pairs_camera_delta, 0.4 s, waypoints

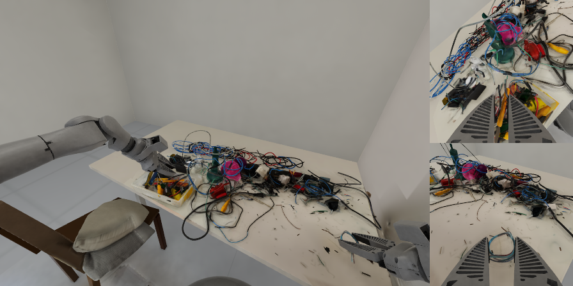R 441 317 564, -27 21 94, 94 -16 31, 54. L -193 122 782, 42 48 77, 32 72 -62, 25. Base. Camera 617, 0 -87 -49

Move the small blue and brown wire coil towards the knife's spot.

R: position x=-7 y=+39 z=+14 rotation rx=-0.6 ry=-1.4 rz=-0.7 grip=-6 | L: position x=+27 y=+1 z=-10 rotation rx=+0.6 ry=-5.0 rz=-11.5 grip=+1 | base forward=+0 left=+0 turn_left=+0.0
